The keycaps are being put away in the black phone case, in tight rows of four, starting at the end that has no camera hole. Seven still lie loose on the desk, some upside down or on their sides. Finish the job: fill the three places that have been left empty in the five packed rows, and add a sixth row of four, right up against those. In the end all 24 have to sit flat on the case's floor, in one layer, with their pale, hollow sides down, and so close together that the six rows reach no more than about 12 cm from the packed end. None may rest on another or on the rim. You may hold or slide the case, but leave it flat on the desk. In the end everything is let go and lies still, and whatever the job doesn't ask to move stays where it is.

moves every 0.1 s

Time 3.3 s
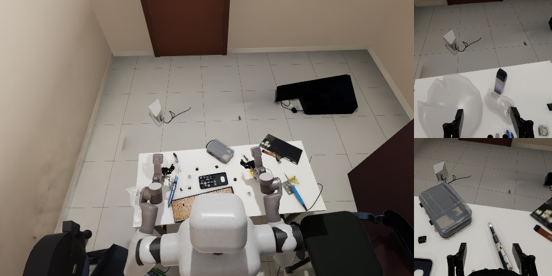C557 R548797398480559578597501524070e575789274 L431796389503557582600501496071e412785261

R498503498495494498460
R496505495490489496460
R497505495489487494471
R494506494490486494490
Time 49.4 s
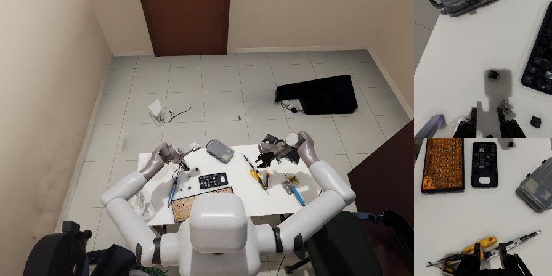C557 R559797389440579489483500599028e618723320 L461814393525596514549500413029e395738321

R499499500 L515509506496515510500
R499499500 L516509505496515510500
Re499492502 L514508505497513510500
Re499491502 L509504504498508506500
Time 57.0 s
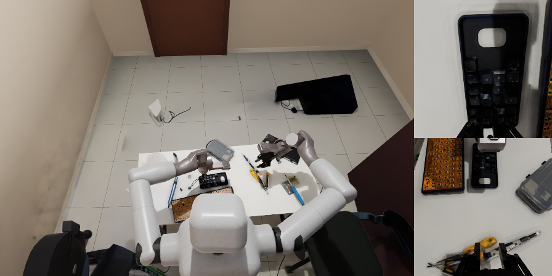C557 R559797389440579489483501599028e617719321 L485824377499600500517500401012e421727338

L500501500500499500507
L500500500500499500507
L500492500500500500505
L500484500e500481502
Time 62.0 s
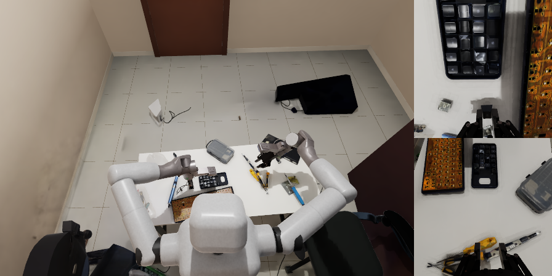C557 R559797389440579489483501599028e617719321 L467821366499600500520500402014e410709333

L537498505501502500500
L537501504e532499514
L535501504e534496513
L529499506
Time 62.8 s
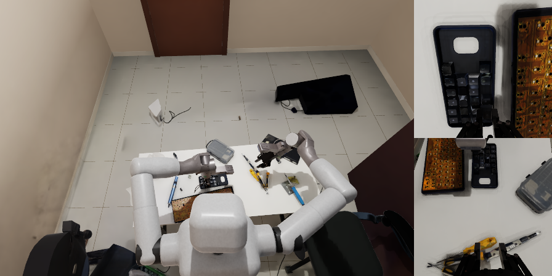C557 R559797389440579489483501599028e617719321 L490821368500600500519500402014e429709340

L508502504
L509502503
L508502501
L508502500
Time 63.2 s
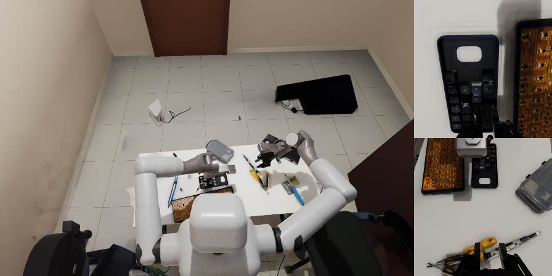C557 R559797389440579489483501599028e617719321 L492822369499600501518501402014e433709341

L508502500499501500500
L509502500e511499501
L506502500
L502501500
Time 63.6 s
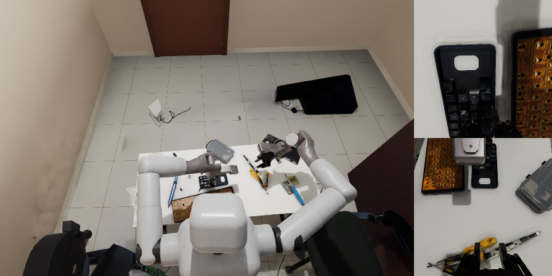C557 R559797389440579489483501599028e617719321 L495822369500600500517500402014e436709341

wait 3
L501500500
L502500499
L501502499
L501503499
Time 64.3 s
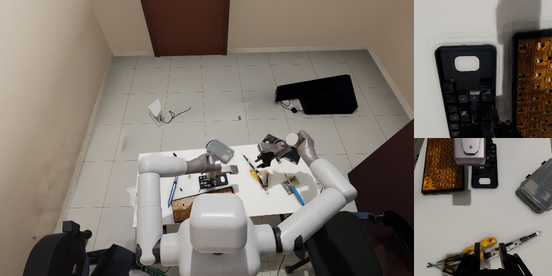C557 R559797389440579489483501599028e617719321 L495823369499600500518500402014e436710341

L501503499
L500503500
L500504500
L500505499
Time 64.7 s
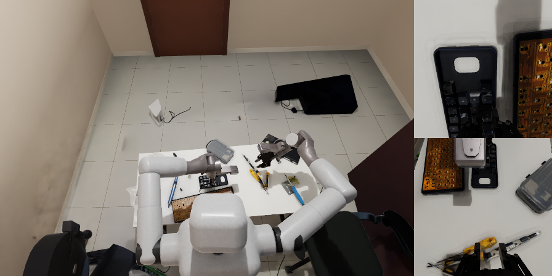C557 R559797389440579489483501599028e617719321 L495824369499600500518500402014e436710341

L500503498
hold
hold
hold
L500496500
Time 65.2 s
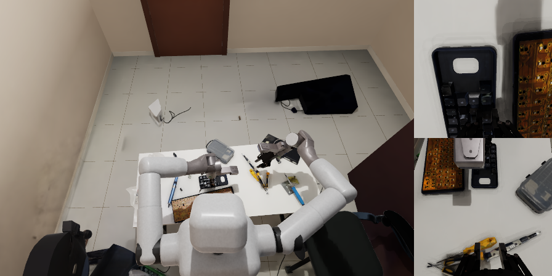C557 R559797389440579489483501599028e617719321 L495824369499600500518500402014e437711341

L500492500
L500493502
L500497501
L500501501
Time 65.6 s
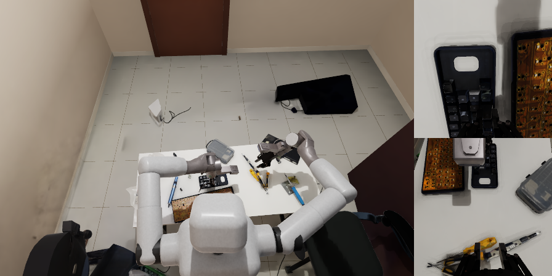C557 R559797389440579489483501599028e617719321 L495823369499600500517500402014e436710341

L500502501
L500503501
L500504500
L500504499
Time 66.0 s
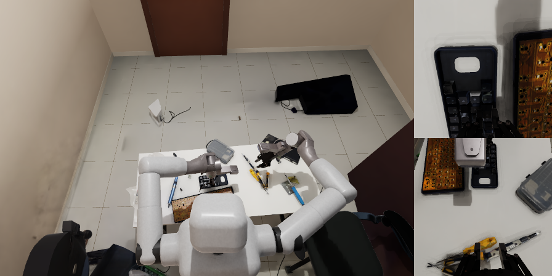C557 R559797389440579489483501599028e617719321 L495824369499600500518500402014e436710341

L500504498
L501503499
L501501499
hold
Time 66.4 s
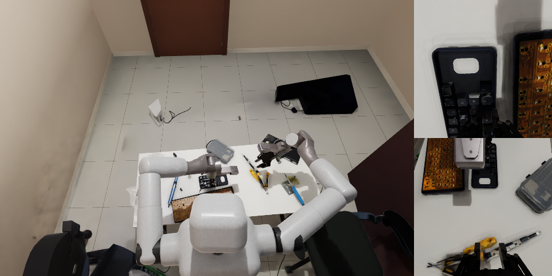C557 R559797389440579489483501599028e617719321 L495824369499600500518500402014e437711341

hold
hold
L500499500500501500514
L500499500500501500507
L500491500
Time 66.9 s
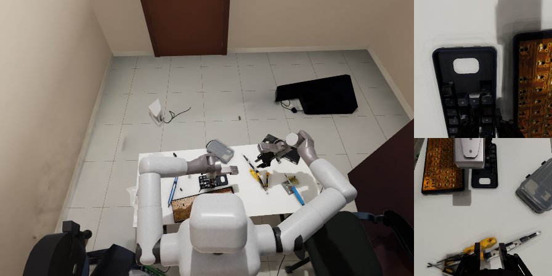C557 R559797389440579489483501599028e617719321 L495824369499600500517500401022e436710341

L500485499
L493487504502503493507
L485494507503507486508
L471498508502508485506
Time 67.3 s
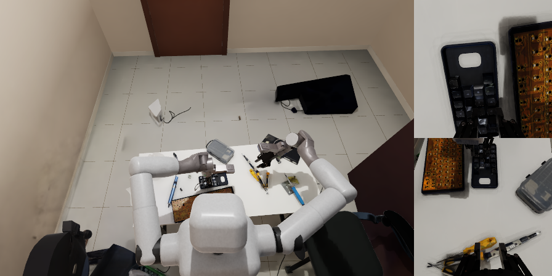C557 R559797389440579489483501599028e617719321 L493820371513599502509501400027e426707339

L465499510501508485500
L476499507500504491500e465506488
L475499507500503491500e465511486
L475499508500507486500
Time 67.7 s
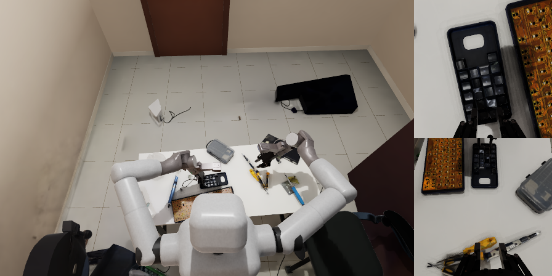C557 R559797389440579489483501599028e617719321 L483819375530595501499501400028e411708334

L477501507500503492500
L476501508499503492500e476514487
L476499509499507487500e473520484
L475501510500503491500
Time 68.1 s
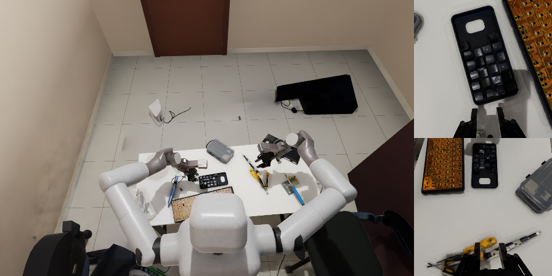C557 R559797389440579489483501599028e617719321 L474819378543590497492500400028e401713329

L481501507500503493500
L484499506499504491500
L480501508499503493500
L484502506499503495500
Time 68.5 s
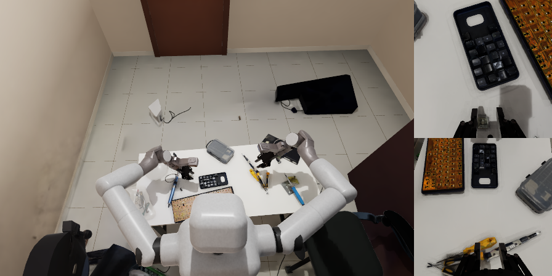C557 R559797389440579489483501599028e617719321 L467819381553584493486500401028e397717326

L490501504500502496500e495513496
L491502504500502496500e495514496
L493502503499502494500
L492502503499502494500
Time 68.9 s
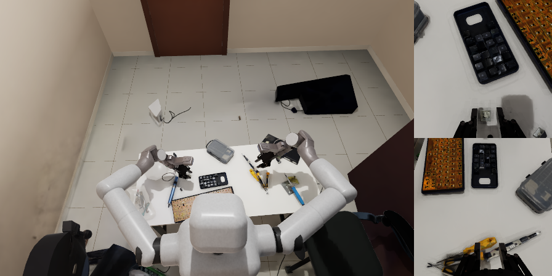C557 R559797389440579489483501599028e617719321 L464819382559580490483500401028e396722325

L492503502499503495500
L493503503499503495500
L494503503499502496500
L496502501
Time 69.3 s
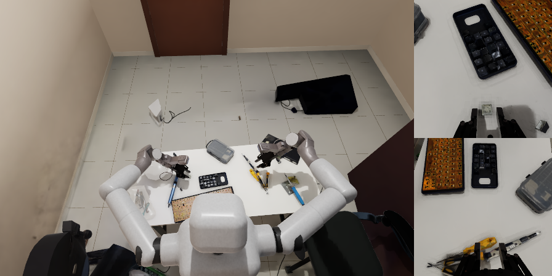C557 R559797389440579489483501599028e617719321 L461820383564576487480500402028e398726326

hold
hold
hold
L503505499
L506511498
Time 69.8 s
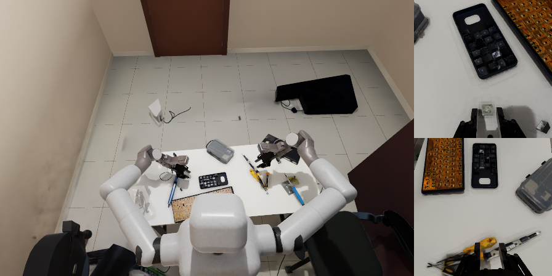C557 R559797389440579489483501599028e617719321 L462821383564576487480500402028e398727326

L505513498
L502511498
L499508499
L499506500
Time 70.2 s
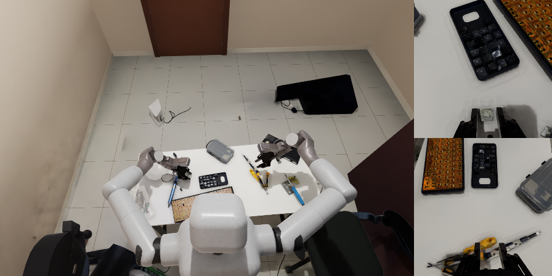C557 R559797389440579489483501599028e617719321 L463825382564576487480500402028e399729327

L499503500500500500482
L499502500500500500482
L499501500500500500488
L499501500500500500494
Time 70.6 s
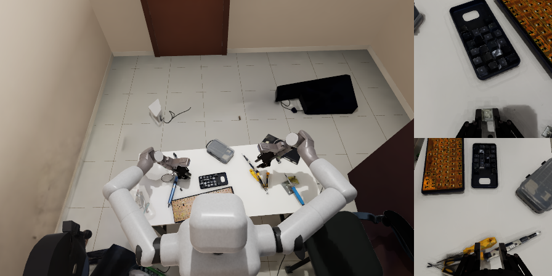C557 R559797389440579489483501599028e617719321 L463825383564576487480500402017e399728327

L499501500500500500494
L499501500500500500494
L500497500501500509504
L500493500503500517500
L500493499504501520500
L502494499504502519500
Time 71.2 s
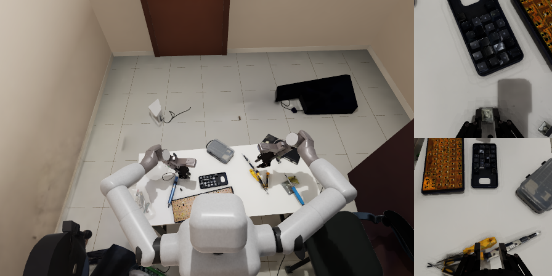C557 R559797389440579489483501599028e617719321 L462825383545589491481500402017e400721328

L503496499504502519500
L502497499504501519500e511486507
L502498499504501519500e514490508
L505497499504501518500
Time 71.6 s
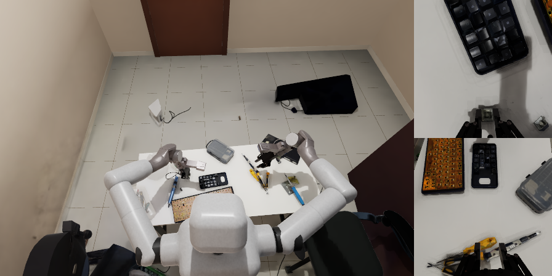C557 R559797389440579489483501599028e617719321 L461825383517598496481500402017e406714332

L505497500504502518500
L503498500504502519500
L502499500504501520500
L503500500504501520500e532500513
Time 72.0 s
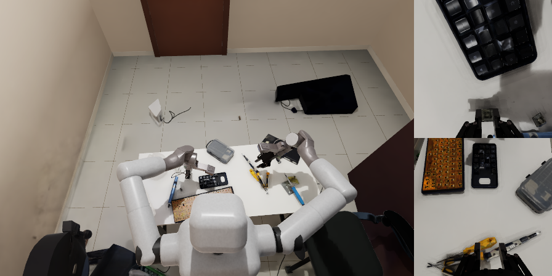C557 R559797389440579489483501599028e617719321 L461824383489599503480500402017e419711337

L502500500504501519500e534505512
L504501499503501518500
L502501499503501519500
L501501500504501520500
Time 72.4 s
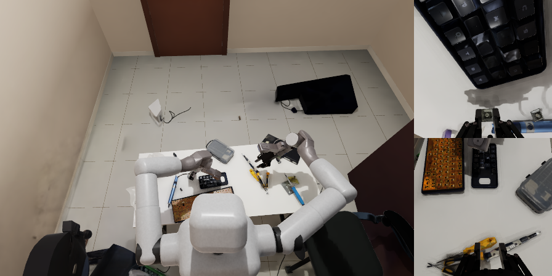C557 R559797389440579489483501599028e617719321 L462824383462592508479500402017e434712341

L501503501503501516500e535513505
L502504501502501512500e525516502
L502506499501499505500
L502505499
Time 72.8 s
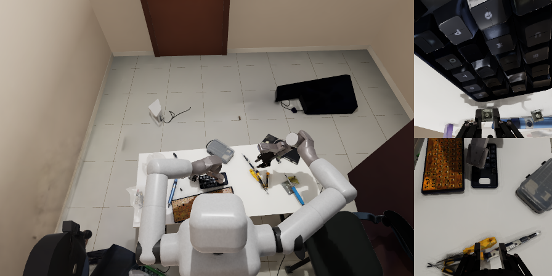C557 R559797389440579489483501599028e617719321 L462825383450586511479500402017e444716342

L499502500500500500514
L499500500500500500514
L499500501500500500510
hold
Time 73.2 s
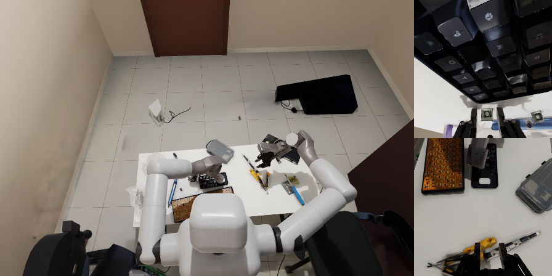C557 R559797389440579489483501599028e617719321 L462826383450586511479500402029e444717342

hold
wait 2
L500499500498500492500
L500498500497500485500
L499496500497499481500
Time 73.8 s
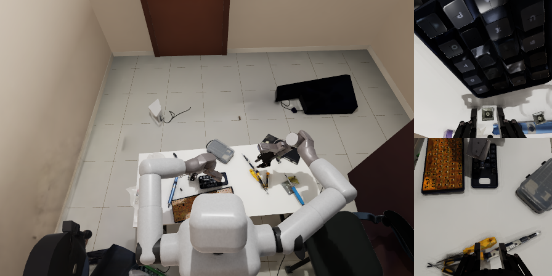C557 R559797389440579489483501599028e617719321 L462826383462592509478500402029e434716341

L501498499496500481500
L500498500496499481500
L500498500497499481500e457507486
L500499499497499481500e459510484
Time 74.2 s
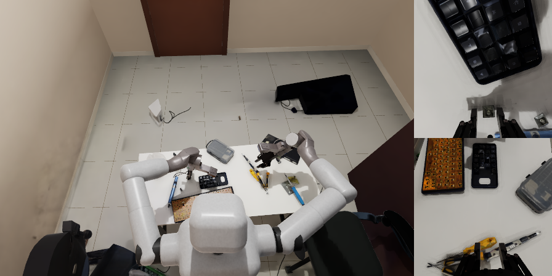C557 R559797389440579489483501599028e617719321 L462825383488599503478501402029e416717337

L501500498496499481500
L500500499496499481500
L499500501496499481500
L498500501496499481500
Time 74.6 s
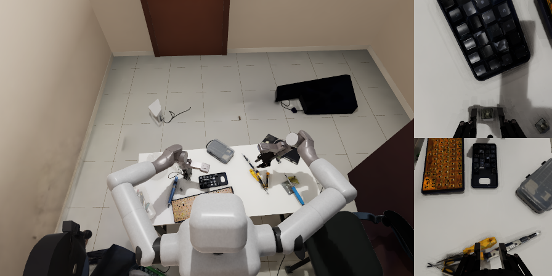C557 R559797389440579489483501599028e617719321 L463825383516599497478500402029e404721331

L498500501497499482500
L498500500496499482500
L498500500496499481500
L497501501496499482500
